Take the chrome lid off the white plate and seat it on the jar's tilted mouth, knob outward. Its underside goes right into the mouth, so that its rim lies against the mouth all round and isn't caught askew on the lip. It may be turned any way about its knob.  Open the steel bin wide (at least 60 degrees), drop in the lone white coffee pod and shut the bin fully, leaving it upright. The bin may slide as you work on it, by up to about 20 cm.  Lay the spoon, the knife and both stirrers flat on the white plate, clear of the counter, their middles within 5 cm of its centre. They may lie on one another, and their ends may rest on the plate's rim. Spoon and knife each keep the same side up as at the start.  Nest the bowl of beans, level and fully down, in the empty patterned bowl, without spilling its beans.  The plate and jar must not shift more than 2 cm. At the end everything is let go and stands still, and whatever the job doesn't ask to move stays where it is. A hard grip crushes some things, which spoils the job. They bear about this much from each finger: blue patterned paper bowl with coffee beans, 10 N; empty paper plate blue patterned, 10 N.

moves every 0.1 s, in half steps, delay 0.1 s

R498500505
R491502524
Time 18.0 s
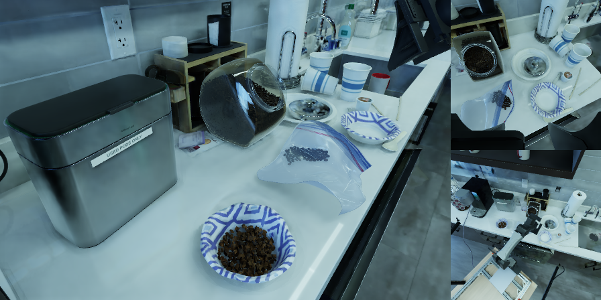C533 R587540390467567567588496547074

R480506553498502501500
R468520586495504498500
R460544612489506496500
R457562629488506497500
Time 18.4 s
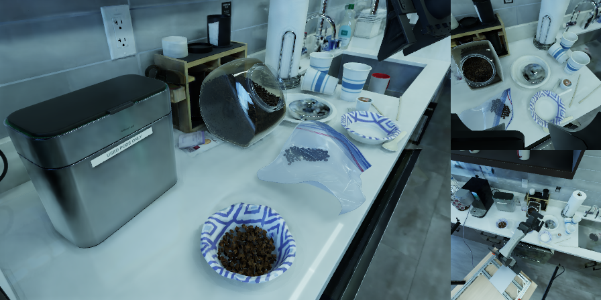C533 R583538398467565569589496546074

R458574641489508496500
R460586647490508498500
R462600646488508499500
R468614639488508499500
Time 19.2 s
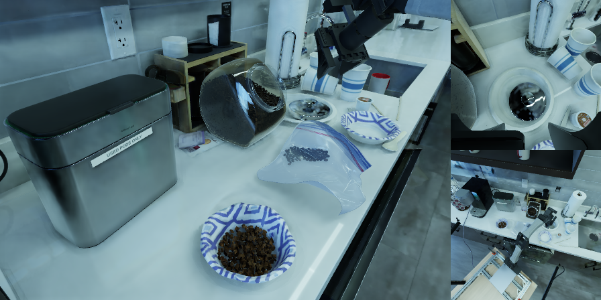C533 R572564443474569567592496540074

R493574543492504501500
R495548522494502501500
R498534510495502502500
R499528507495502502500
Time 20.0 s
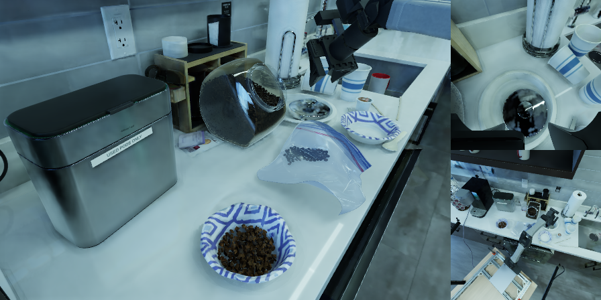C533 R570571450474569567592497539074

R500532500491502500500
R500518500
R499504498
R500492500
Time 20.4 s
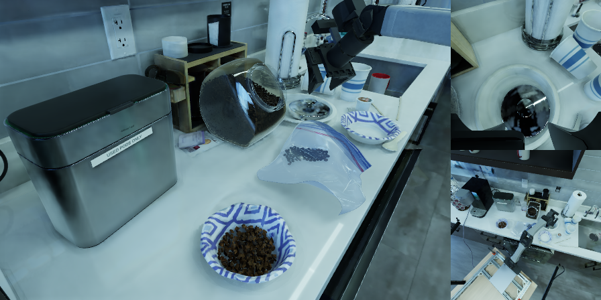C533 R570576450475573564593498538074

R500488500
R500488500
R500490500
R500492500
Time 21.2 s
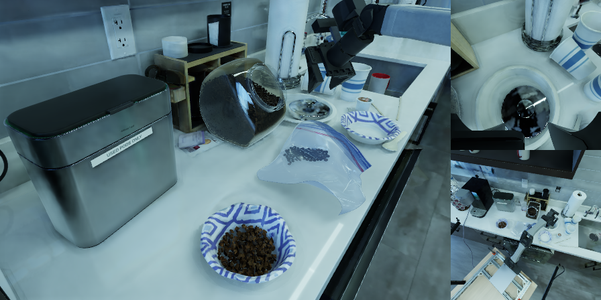C533 R570575450475572565593499538074

R493522514
R485546531503498501500
R480566539
R481588535495498498500
R485588526491498495500
R486570524494498496500
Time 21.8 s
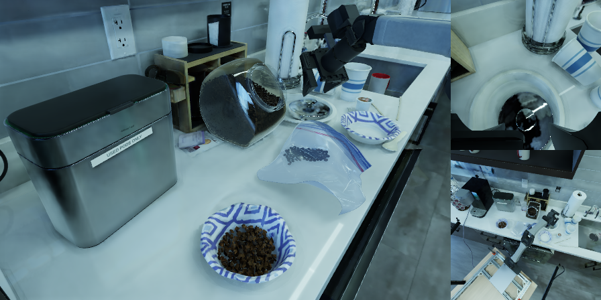C533 R568582456474571566593499538074

R489540516
R493522510
R495516504499498498460
R496520502499498498460
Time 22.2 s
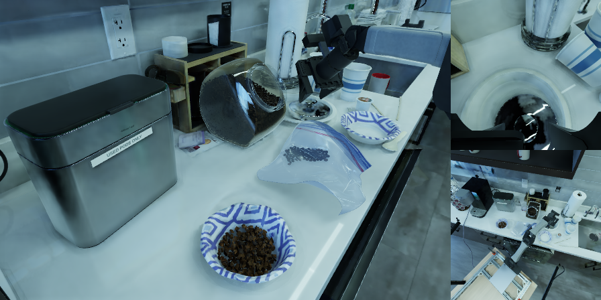C533 R567586458474571565593499538067

R496524500497498497460
R497526499497498497462
R499526498497500497484
R499524498
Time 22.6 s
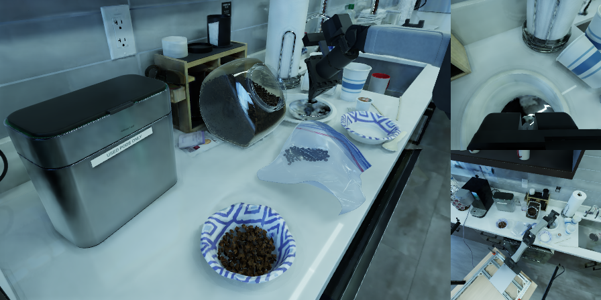C533 R566586458473571566592499539000

R499524498
R501524497
R501494497502500499500
R503466497507500501500
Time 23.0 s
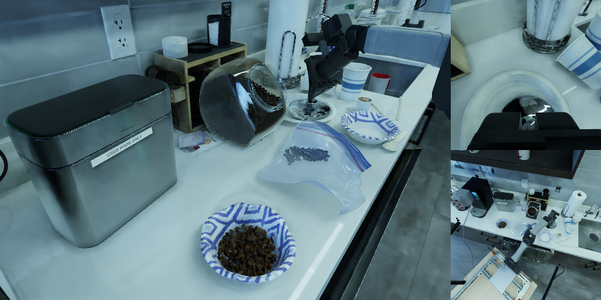C533 R566586459473570566592499539000

R502446484509502505500
R502424471509504509500
R503408453509504511500
R502394445513502514500
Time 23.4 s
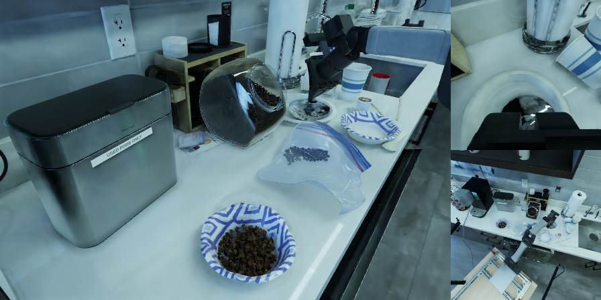C533 R567586457473569567592500538000

R499378439518498516500
R496368436523494518500
R494368433525490517500
R493376426527486516500
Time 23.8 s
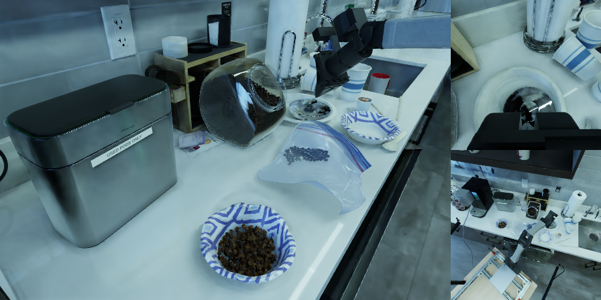C533 R569579450471566569592501538000

R490388419526482515500
R489398413524478514500
R487404407523476512500
R483408403525474513500
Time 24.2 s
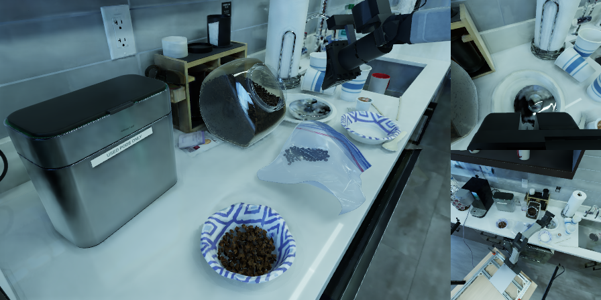C533 R569569438462556573589502545000

R477412401527476512500
R475420406525478511500
R479428419522482510500
R483440433519486509500
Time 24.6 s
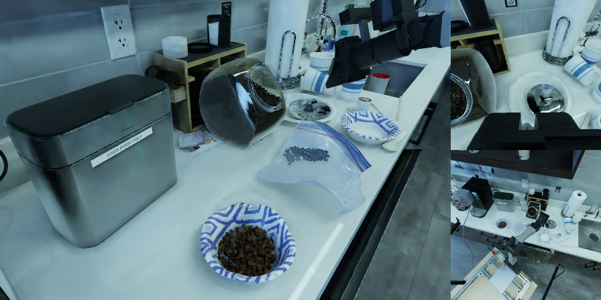C533 R566564427453549574585501553000

R486448440517490508500
R487452447514490507500
R490450454514492507500
R494446461514494507500
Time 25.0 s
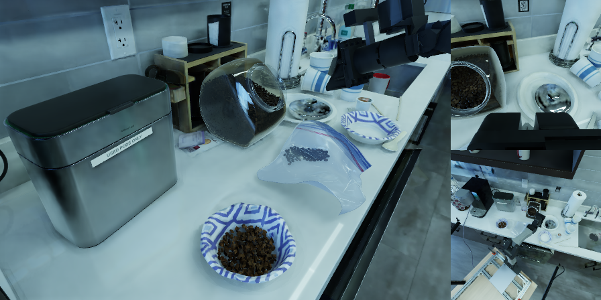C533 R564563420449546573582500557000

R494448463514494507500
R495448465514494507500
R495450465514496507500
R495450465514496507500
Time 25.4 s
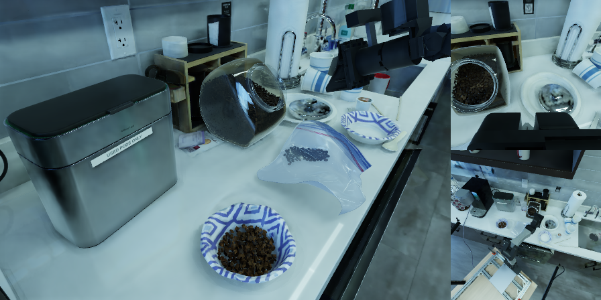C533 R563563417447544573581499559000

R498450470514496507500
R501450478514498507500
R503452483511500506500
R503454483511500506500
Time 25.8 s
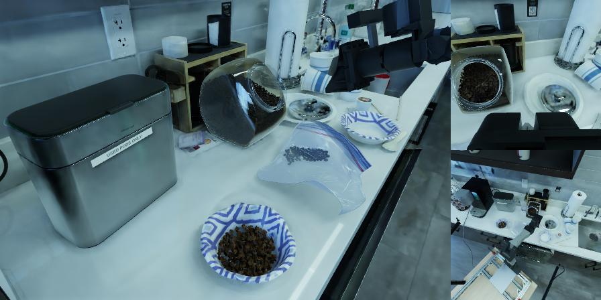C533 R562562415446542573580499560000

R503452483511498506500
R503452483511498506500
R502456486509498505500
R500470489506500504500
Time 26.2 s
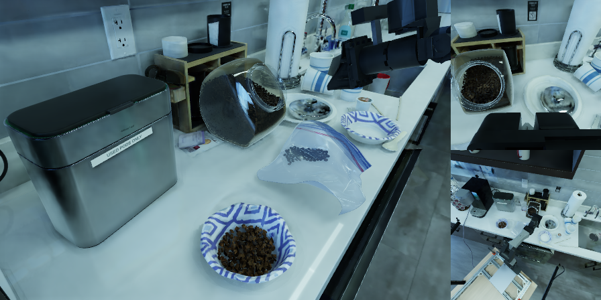C533 R562559414445539574580498560000

R500490496
hold
hold
hold
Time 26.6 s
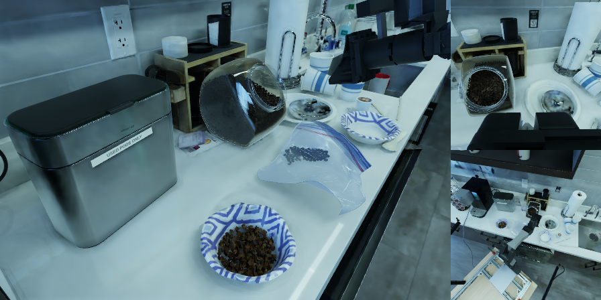C533 R562556413444537575580498560000

R507512525490506493515
R509522551482510488515
R506520576480514489527
R506516592483516490511
R510516592483518492521
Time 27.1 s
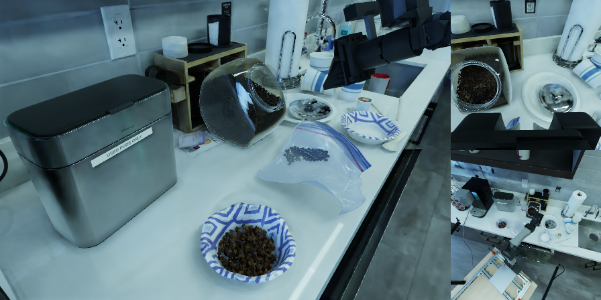C533 R562561418450549572581499558027

R510516590483518492513
R513518588484518494521
R515522587486518493513
R518528584486518493520
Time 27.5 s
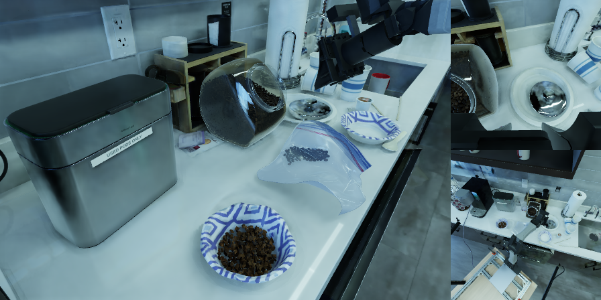C533 R564564429459559569585499552056

R519532581484518494512
R514524560490514498505
R514524555493514499500
R516524550492512497500
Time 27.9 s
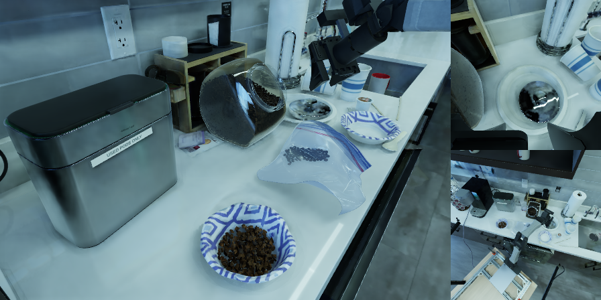C533 R566569438466566567588498547071

R515524553492512497500
R514524542493510499500
R514524537494510501500
R511520534496510502500
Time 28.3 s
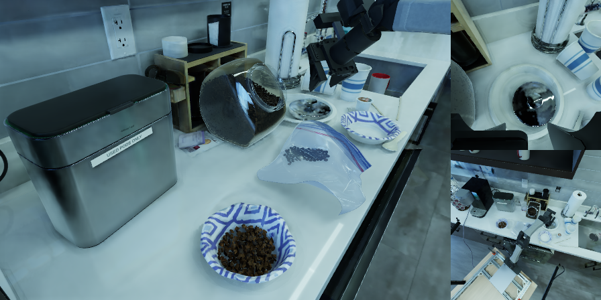C533 R568571443470570565590497544071

R511518534496510502500
R512522532496510500500
R512524532496508500500
R512524532496508500500
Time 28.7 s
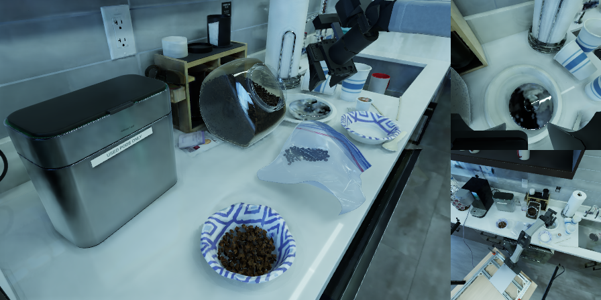C533 R569572446472570565591497542071

R512524532494508501500
R510520528496508502500
R508518523499506503500
R507514516499506503500
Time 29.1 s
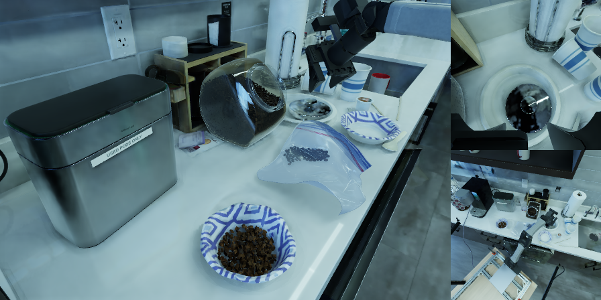C533 R570574448474572565591497540071

R507514516499506503500
R507516515496506502500
R507516515496506502500
R506514513
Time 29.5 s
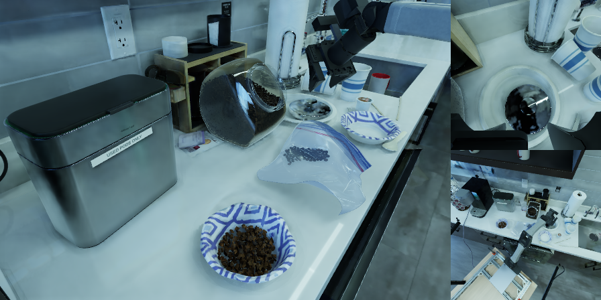C533 R570574449474571565592497540071

R503512507
R502504504
hold
R498496501
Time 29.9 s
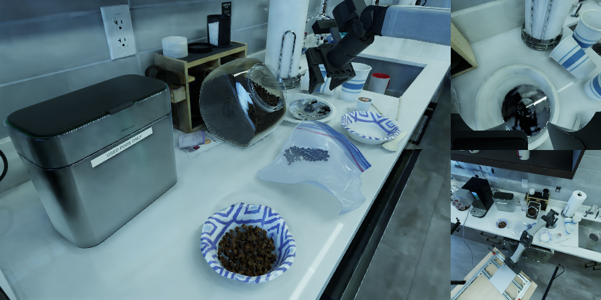C533 R571576450475572565593498538071

hold
hold
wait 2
R493522514500498500494
R490538526500498500494
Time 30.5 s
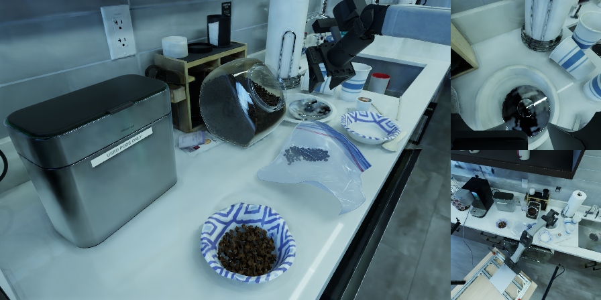C533 R571575450475572565593498538069

R489546529
R490544526
R491530524
R492514521
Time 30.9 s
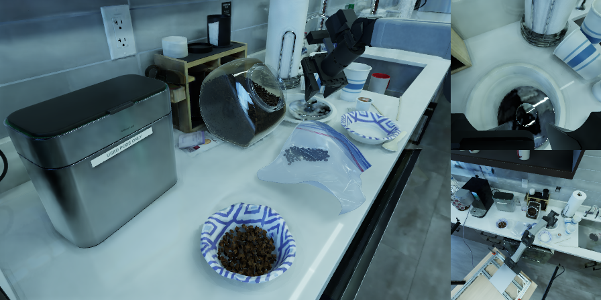C533 R569584454476574563593498538066

R493508518505498502500
R496504515
R495506513
R496508515
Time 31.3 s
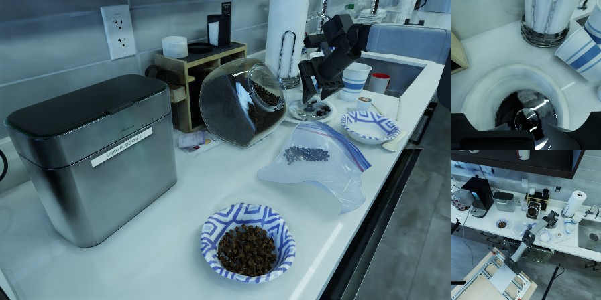C533 R568587456475573564593498538066

R494510516
R494512516
R496510511
R497504508
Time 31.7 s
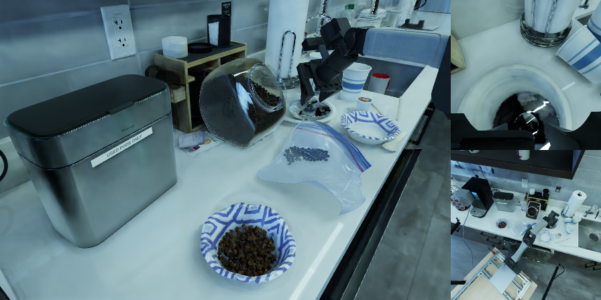C533 R568589458475573564593498538066

R498498505
R498498505
R498498505
R498498505
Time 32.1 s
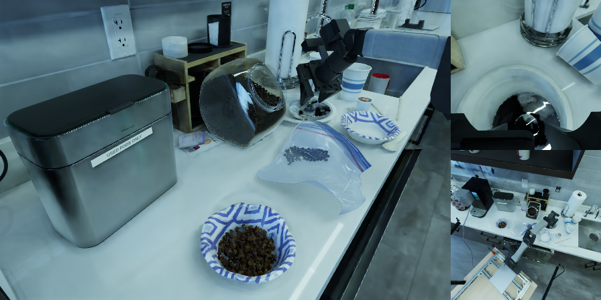C533 R568589458475573564593498538066

R500498504
hold
hold
hold
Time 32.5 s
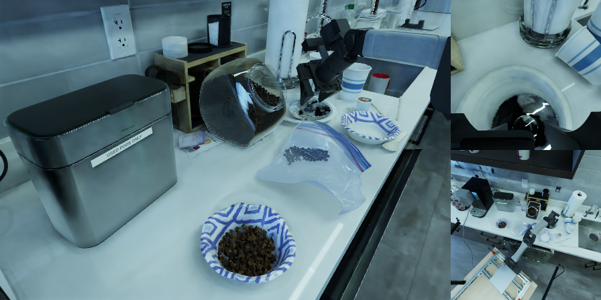C533 R568589459475572565593498537066

hold
hold
R497500499500500500460
R497500499500500500460
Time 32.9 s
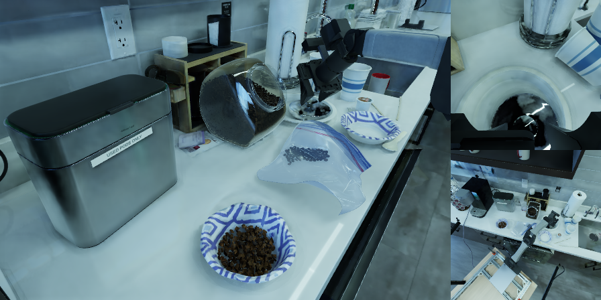C533 R568589459475572565593498538050

R497500499500500500460
R499500498500500500463
R499500498500500500463
R499500498500500500463
